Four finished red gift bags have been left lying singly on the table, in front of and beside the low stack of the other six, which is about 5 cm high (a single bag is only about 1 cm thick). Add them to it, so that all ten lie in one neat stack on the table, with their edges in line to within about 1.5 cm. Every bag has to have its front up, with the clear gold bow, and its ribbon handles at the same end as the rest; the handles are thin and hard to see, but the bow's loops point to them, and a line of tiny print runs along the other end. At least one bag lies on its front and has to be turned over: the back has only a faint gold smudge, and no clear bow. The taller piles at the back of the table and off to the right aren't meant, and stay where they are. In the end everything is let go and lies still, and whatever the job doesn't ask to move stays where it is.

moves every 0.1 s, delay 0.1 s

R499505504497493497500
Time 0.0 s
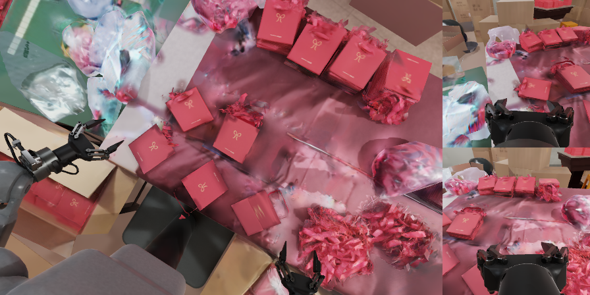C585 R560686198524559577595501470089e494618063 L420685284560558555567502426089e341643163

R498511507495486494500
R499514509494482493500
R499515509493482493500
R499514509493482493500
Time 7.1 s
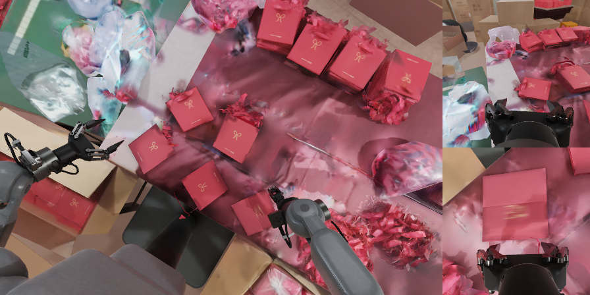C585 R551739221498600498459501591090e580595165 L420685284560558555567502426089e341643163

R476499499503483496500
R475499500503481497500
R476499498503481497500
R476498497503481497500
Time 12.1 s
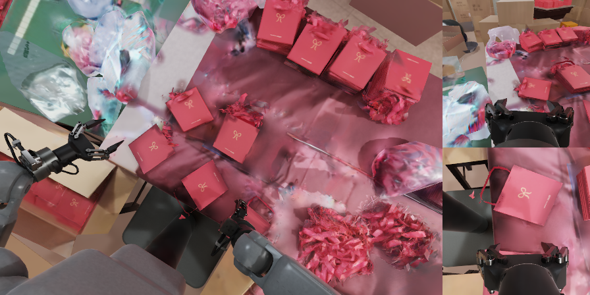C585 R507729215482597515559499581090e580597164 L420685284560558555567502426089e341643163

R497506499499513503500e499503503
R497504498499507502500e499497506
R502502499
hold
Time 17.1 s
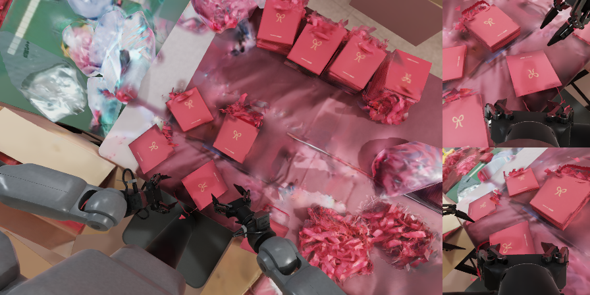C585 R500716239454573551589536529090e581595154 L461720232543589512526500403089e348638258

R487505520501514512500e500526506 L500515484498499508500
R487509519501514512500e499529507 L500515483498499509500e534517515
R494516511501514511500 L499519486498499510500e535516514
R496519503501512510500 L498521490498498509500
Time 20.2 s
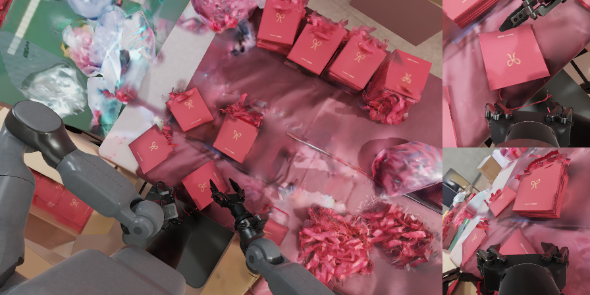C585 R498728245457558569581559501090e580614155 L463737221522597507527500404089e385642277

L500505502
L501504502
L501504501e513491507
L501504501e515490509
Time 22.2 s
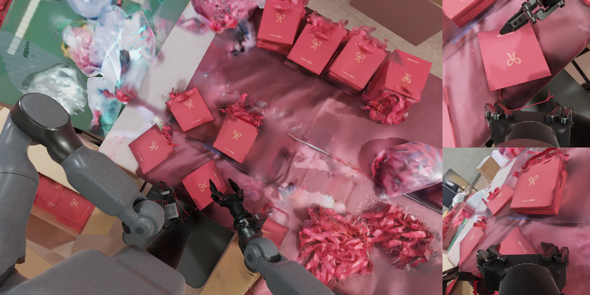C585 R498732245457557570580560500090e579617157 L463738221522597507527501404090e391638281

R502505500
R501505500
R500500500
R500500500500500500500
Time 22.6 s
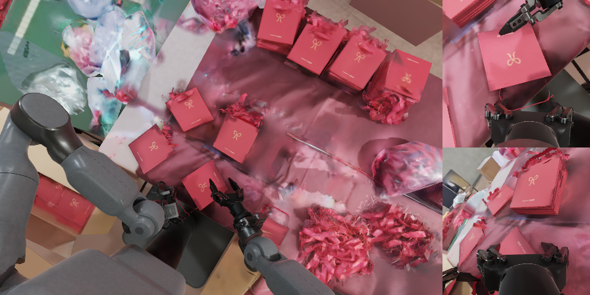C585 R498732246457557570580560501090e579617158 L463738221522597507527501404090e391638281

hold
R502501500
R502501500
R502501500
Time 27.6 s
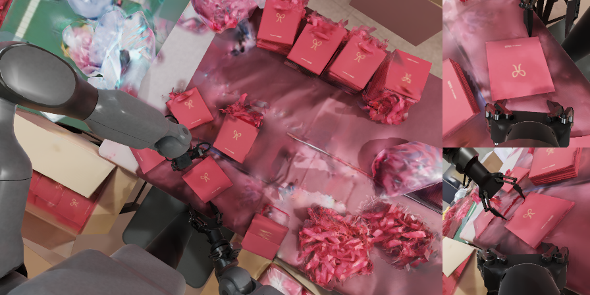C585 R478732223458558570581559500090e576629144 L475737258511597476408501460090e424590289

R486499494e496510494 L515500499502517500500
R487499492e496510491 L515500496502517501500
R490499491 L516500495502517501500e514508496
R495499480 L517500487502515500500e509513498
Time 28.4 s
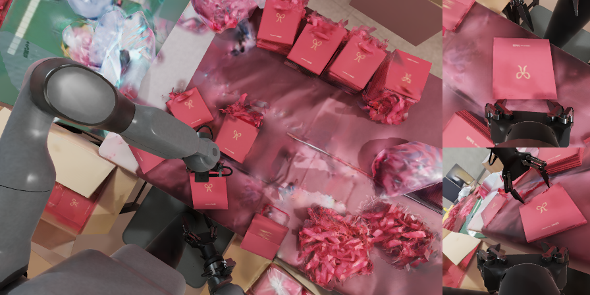C585 R474730208456557570580559502090e575628134 L488737249500598481400501503090e438595285

R514501477499505504460 L509500472499507499500
R514500475500508509460 L511500470501510499500
R516505468498509509470 L507500468500508500500e505519497
R514506469498509509490 L500500477e491523503
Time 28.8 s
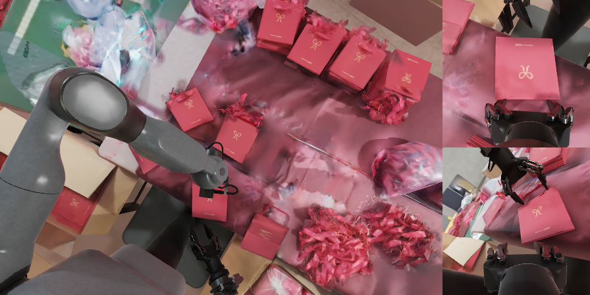C585 R479729200457552574574567495051e574624125 L491737239498598483401501515090e441600284

R512505477498509509500e494497479 L498500485
R511507481498509509500e493499480 L500499487
R510505487499509510500 L500493498e488508504
R507505489499509510500 L501486503e482506507
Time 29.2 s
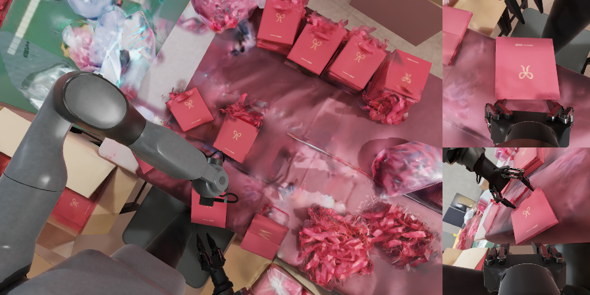C585 R483729193460547579562577485050e573623119 L490737236498598482401500515090e437604285

R504505494499507508500 L500475507
R500504497499505507500 L498467507499499499500
R500503500500505506500e494506490 L496463510499498499500e474484509
R500502501500504504500e494504488 L497473506e478493507
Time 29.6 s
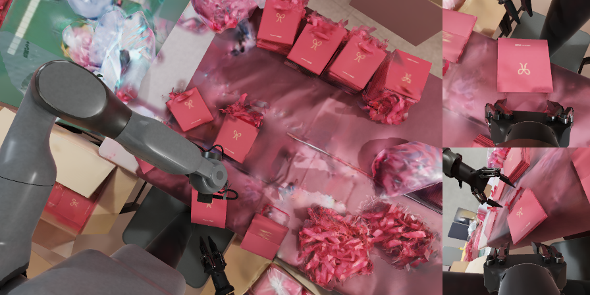C585 R484730192462543582552583480050e571625117 L489725240498598482401500512090e429601288

R501503498499504504500 L489483510499496499500
R502503498499505506500 L479488516499493499500
R502504499499505506500 L473489522499491499500
R499503500500503504500 L479492513498493500500
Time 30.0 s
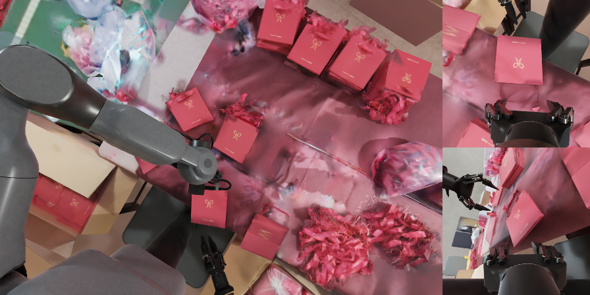C585 R485731192465541584544587476050e569627114 L482720247501598481400502504090e416598291

R499502501500503505500e493505490 L478496513498493500500e465502503
R499502502500505506500e492506488 L474499516498493500500e459505502
R501503500500506506500 L470501519498491500500
R499503499499504505500 L479500512498494499500
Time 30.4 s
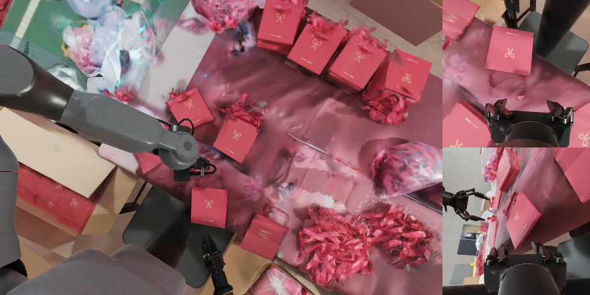C585 R485731192467538586536590474050e567630112 L472719254503598479400502493090e401598292

R499503501499504505500 L478501514499494499500
R499502502500505505500 L475500518499492499500
R498503501500505506500e492508491 L470501521498491500500
R499502501500503505500e492505490 L479500515499494500500
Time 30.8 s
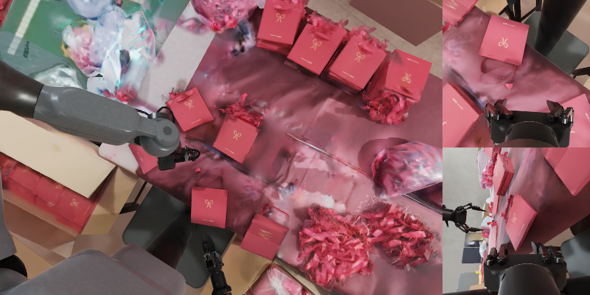C585 R485732193470536588527592471050e566632111 L462719261506597477401502483090e387597290

R500502500500504505500 L479500516499494500500e468505492
R501503501500505505500 L476500518499492499500e462506489
R499503501500505506500 L471501521498490499500
R499502501500504505500 L480501515498493500500
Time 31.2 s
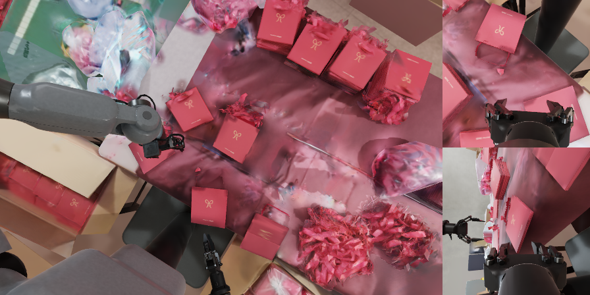C585 R486732194473534590519594470050e563634109 L452719268509597476404502473090e374598287

R499502501500504505500 L479501517499493500500
R499502502500505506500e492506491 L475500518499492499500
R499503502500505506500e490506490 L469501523499491500500
R499503500499504505500 L479500517499493500500e476505487
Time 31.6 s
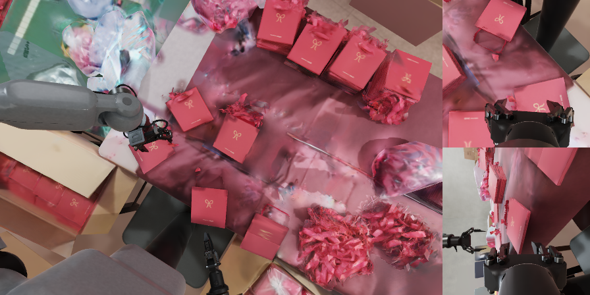C585 R486733194476532592510595469050e561636107 L442720275512596475407502463090e363598282

R499503500499502502500 L480502517499493500500e477507487
R500502502 L476505519498492499500
R500502502 L471507522499491499500
R500502502 L478505517499493500500
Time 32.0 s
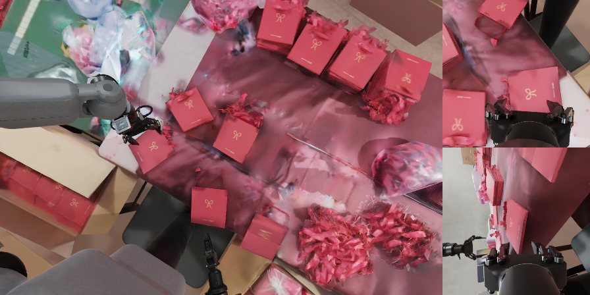C585 R486734194477533592508595468050e560637106 L432721283515596475411502454090e355599277

L483508512499494500500
Re496499493 L486510510499494500500
Re495499492 L486511508499495500500
L490509507499496500500
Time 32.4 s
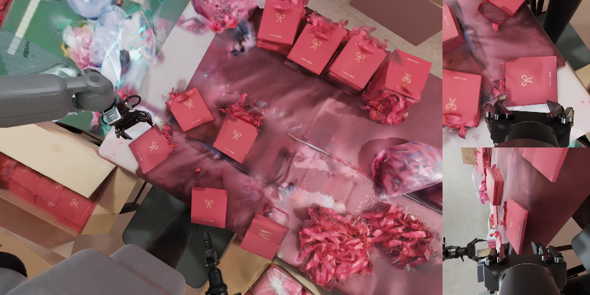C585 R486734195477532592508595469050e560637105 L426724287517596476415502448090e351600274

L491507506499496500500
L492506504499497500500e496506496
L494505503
L496504503499498500500
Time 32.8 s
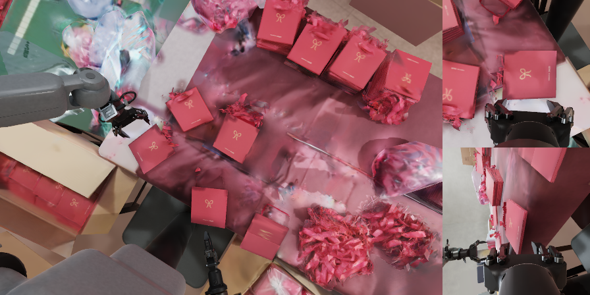C585 R486734195477533592508595468050e559637104 L423727289518595475417501445090e350601274

L497503503
Re496499493 L497503502
Re496498493 L497503502500498499500
L497503502
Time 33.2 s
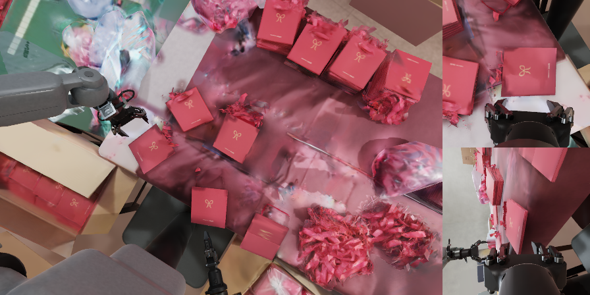C585 R486734195477533592508595468050e558637103 L422728291518595475418501443090e350602273

L498502501
hold
hold
hold
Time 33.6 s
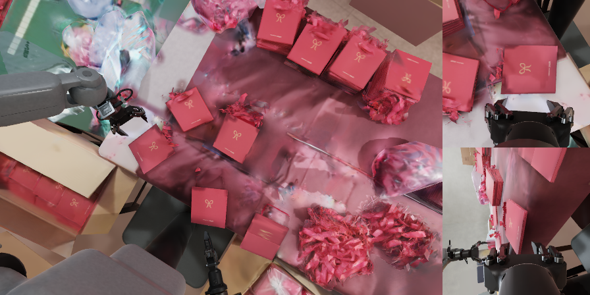C585 R486734195477533592508595468050e558637103 L421728291519595476418501443090e349602273

hold
hold
hold
hold
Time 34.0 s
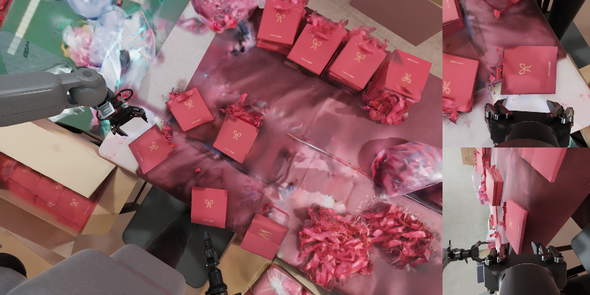C585 R486734195477533592508595468050e558638103 L421728291519595475418501442090e349602273

R498504510
R495508521
R494506528
R494504527
R495504523
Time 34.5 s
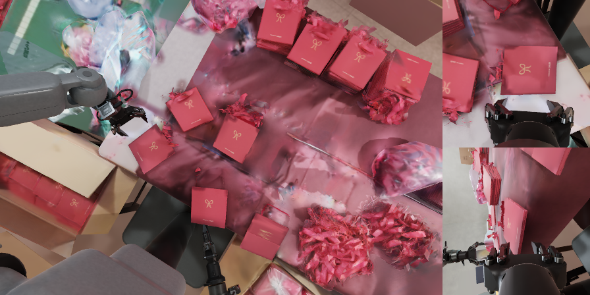C585 R483737202477533591508594468050e556642105 L421728291519595475418501442090e349602273

R495504520
R497502513501500501460
R499500507501500501460
R502493503501500500460e499496494
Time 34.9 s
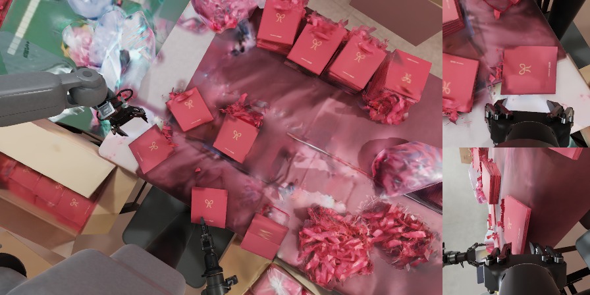C585 R482739207476533592507595468021e555644106 L421728291519595475418501442090e349602273

R501486502501500500479e501491492
R502483499499500499488
R502482499498500499490
R502482499499500500491
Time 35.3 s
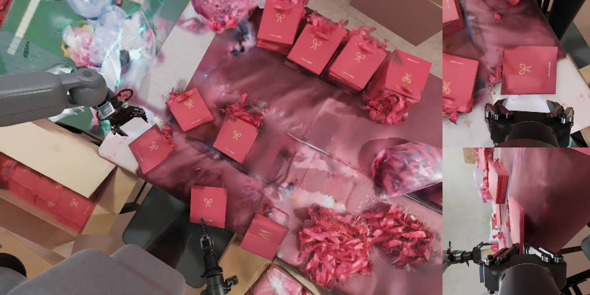C585 R481731209476531592507595470008e556641104 L421728291519595475418501442090e349602273

R502485498499500500493
R503479498498500499495
R502470500
R503456509e511473495
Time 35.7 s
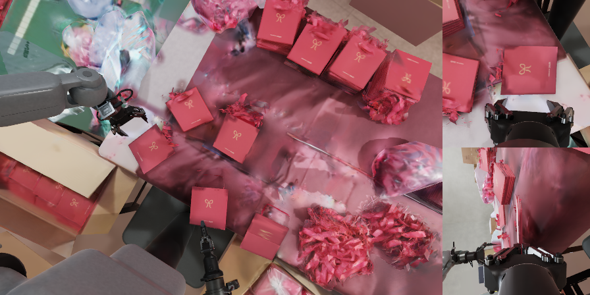C585 R482722210477533592507595468005e559635104 L421728291519595475418501442090e349602273

R506451514e512470496
R505466511
R503487503
hold
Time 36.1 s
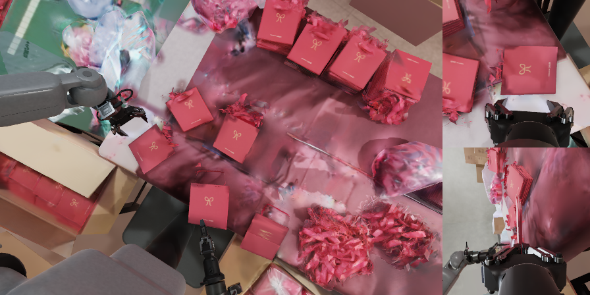C585 R483710213476532592507595468005e562628103 L421728291519595475418501442090e349602273

hold
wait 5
R505499515501503500496 L497509502
R509498529501506500496 L495518504
R510495536502506500496 L491522504
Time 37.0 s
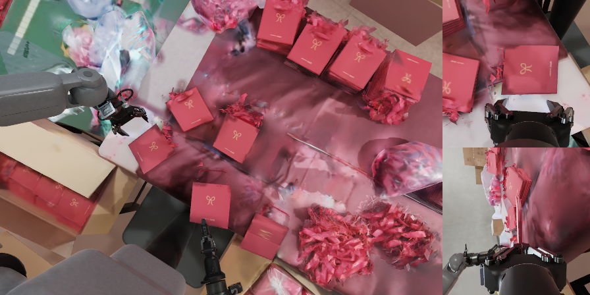C585 R486711217480533592507594468005e562630103 L421731292520595475418502442090e350603274

R509493537502506501496 L493517502
R511494538501506501496 L495512501
R510493540502507501496 L498509500
R506494527502504500496e489518500 L497506500
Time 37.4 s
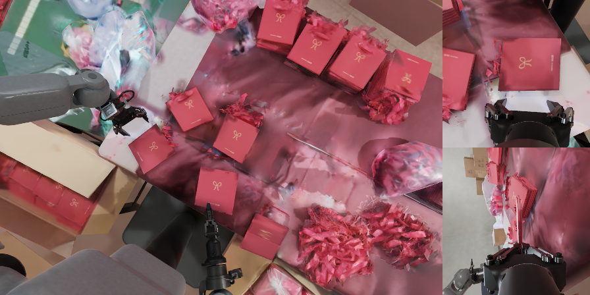C585 R490709231488532594503595468005e559638105 L420737292519595475418502442090e353604275

R505496526502504500496e486520499 L500503496
R509500530501506500496 L504502492
R506498523501504501496 L503502492
R501496511 L501501495
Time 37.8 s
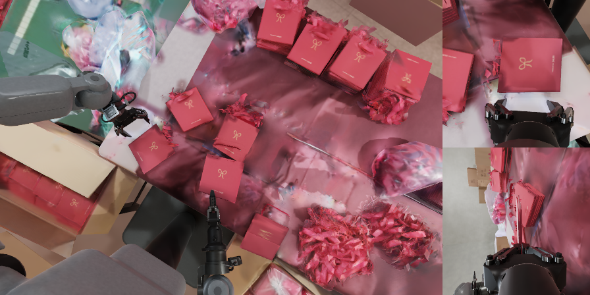C585 R493708241494531595501595469005e556644106 L422737291519595475418502442090e353605276

R500499502 L498501499
L498501499
L498501499
L498501499
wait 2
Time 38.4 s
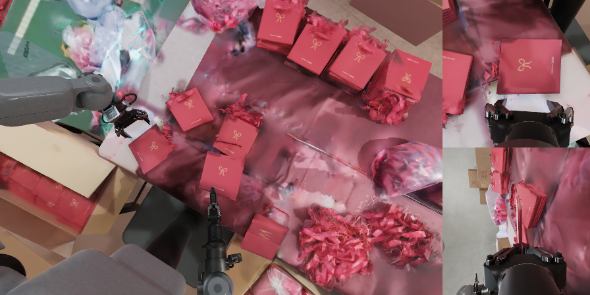C585 R493708241493531595501595469005e556645107 L421738290519595475418501442090e353605276

hold
R512499509 L501500498
R525499517 L502499496
R533498519 L502499495
R527499524501504498496 L506500490
R520500530501507498496 L511500485
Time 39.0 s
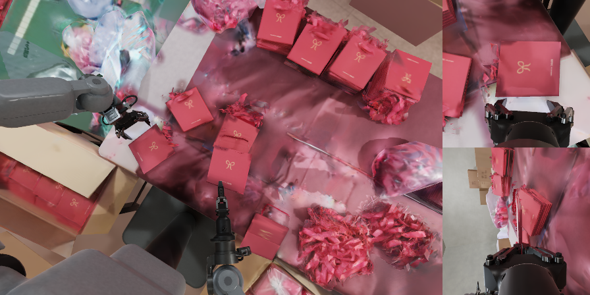C585 R502708248495531595501595469005e556646109 L422737288519595476419501442090e353605276

R512499530501506500496e484526508 L511500484
R504498532502506500496e479531510 L514499480
R501501533501507500496 L517500476
R495503535501507501496 L520499471
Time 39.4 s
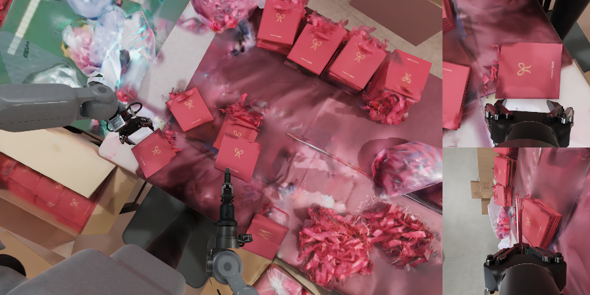C585 R505709260504530595499595470005e550655114 L427738281519595476419501442090e354606276

R496502537502507501496 L520499471
R494504537502506501496e466536521 L520499472e505510502
R494505537501505500496e462535520 L520499472e506512502
R497510522500504501496 L520499473
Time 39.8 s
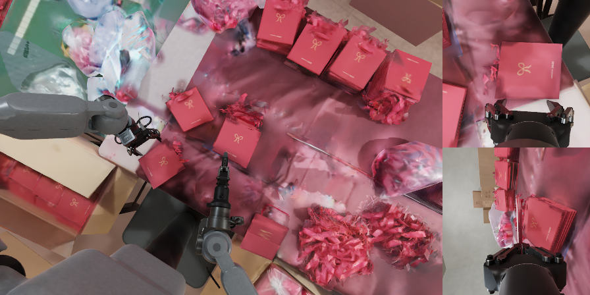C585 R505710275512529595497596471005e541667122 L434738271518595476419501442090e357608278

R497514508 L521499473
R500513500498501500540e484507494 L521499472
R500511498496500500540e484506492 L520499472
R500508499495501502540 L518498472499497500500
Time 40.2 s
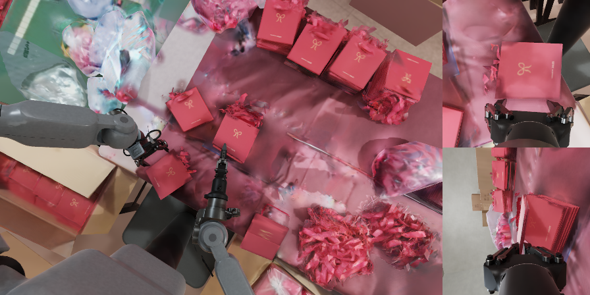C585 R504714277513531594496595469031e534672124 L442738260518595476418501442090e360612279

R500506500494501502521 L517498471498494500500e503515499
R500505502493500501508 L515498469498490498500e495517494
R501504504493500501500e490506503 L514498469498486496500
R500508504493500501500e485508502 L511498470498485497500
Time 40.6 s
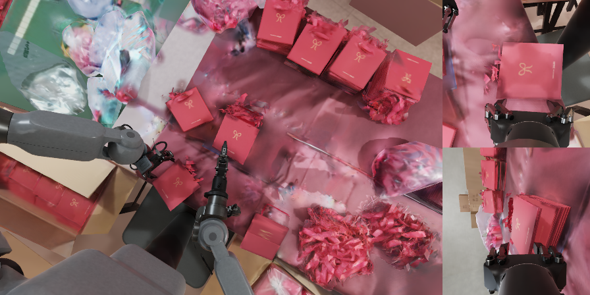C585 R504717277512541590495591459052e532673124 L448738249524594478428502431090e361617278

R500512502493501502500 L512498472498485497500
R498509491496500501500 L514498474498486498500
R499503483 L514499476498487498500
R497502473e490495473 L518499479499491498500
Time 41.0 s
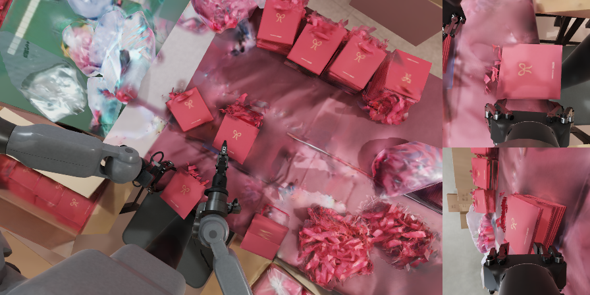C585 R503720275512546588493589455052e529674123 L453737240531593482444503417090e360622276

R497502472e487494470 L517499481499493499500
R497503476 L515498486499495499500
R498497484 L513499490
R500492490 L511500493
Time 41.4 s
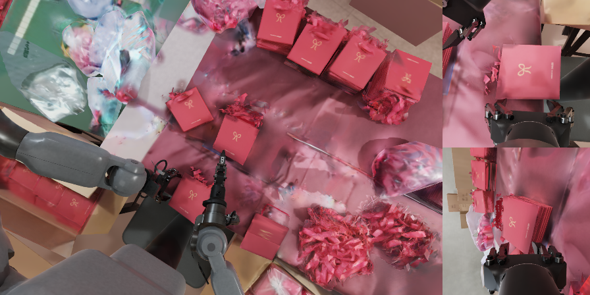C585 R502719267512546588492589454052e526672115 L458737234534593483451502413090e364626277

R501490493e491499490 L510500496
R501492494e487501490 L507500498501500500500
R499495495 L506500499e515495509
R498495496 L505500498
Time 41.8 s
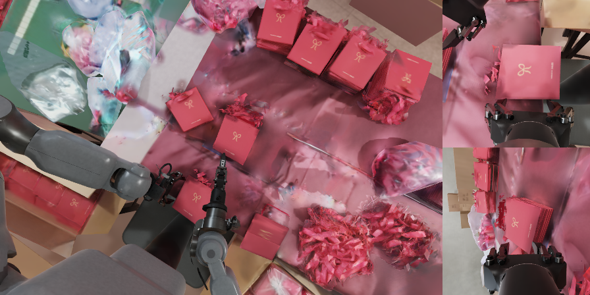C585 R502716265512546588493589454052e524672112 L461737232534593484451503413090e370625280

R499496497 L506499498
R500496496e490501494 L505500499
R501496496e488501493 L505500499e516492509
R500497496 L504500500e518489510
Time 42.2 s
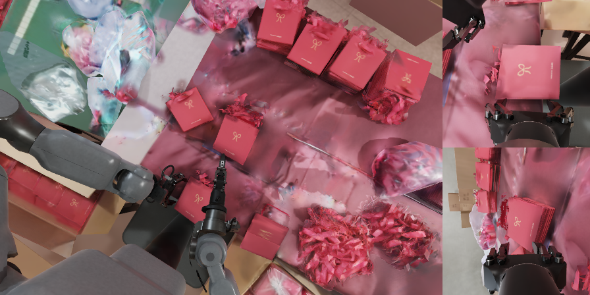C585 R502713264512546588493589454052e523671110 L463737230534593484451503413090e374625282

R500499498 L503500502
L501500502
R499502499
R499502499
